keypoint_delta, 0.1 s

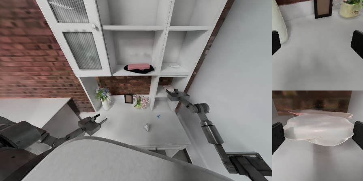R 376 493 657, -10 20 98, 100 0 10, 86. L -331 661 439, 46 35 82, 87 0 -49, 94. Base. Head 14 37. Camera 803, 0 60 80, 100 0 0

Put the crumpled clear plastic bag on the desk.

R499506479502497499493498500 L500500500 B500500502 E499500
